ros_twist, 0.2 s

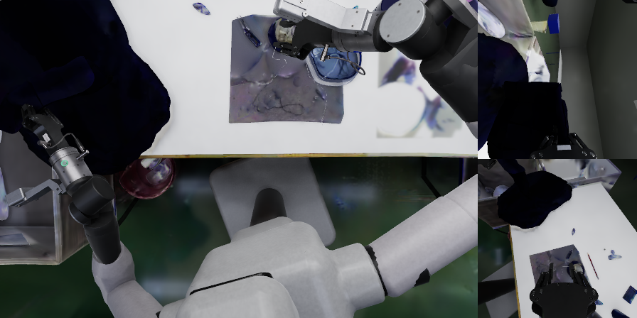R 455 -197 388, 42 53 -74, 79 -61 1, 33. L 520 357 379, 94 29 -17, 16 5 99, 13. Camera 278 -101 1050, -4 11 -99, -34 -94 -9

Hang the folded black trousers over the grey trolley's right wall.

right_twist: {linear: {x: -0.001, y: -0.001, z: -0.003}, angular: {x: 0.00, y: 0.00, z: 0.00}}
right_gripper: {position: 0.034}
left_twist: {linear: {x: -0.074, y: 0.214, z: -0.001}, angular: {x: -0.01, y: -0.06, z: 0.47}}
left_gripper: {position: 0.000}
